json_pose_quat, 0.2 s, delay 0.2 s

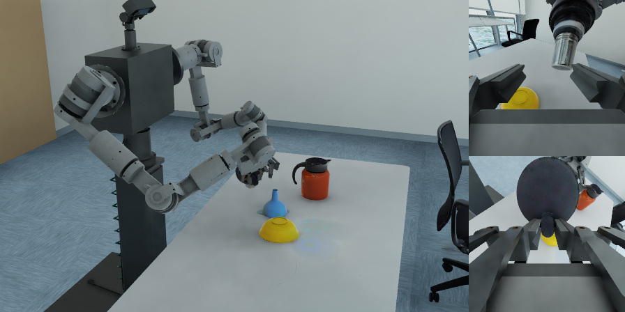R 414 -52 272, -17 69 -70, 79 52 31, 22. L 386 110 223, 26 -91 -33, -93 -33 18, 70. Camera 928 -1684 976, -32 88 -34, 94 34 0
{"right": {"position": [0.414, -0.052, 0.272], "rotation": [0.243, -0.387, -0.837, -0.300], "gripper": 0.022}, "left": {"position": [0.386, 0.110, 0.223], "rotation": [0.389, 0.695, -0.426, 0.429], "gripper": 0.070}}

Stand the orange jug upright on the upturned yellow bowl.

{"right": {"position": [0.426, -0.109, 0.306], "rotation": [0.211, -0.589, -0.742, -0.238], "gripper": 0.000}, "left": {"position": [0.419, 0.167, 0.181], "rotation": [0.258, 0.789, -0.286, 0.479], "gripper": 0.058}}
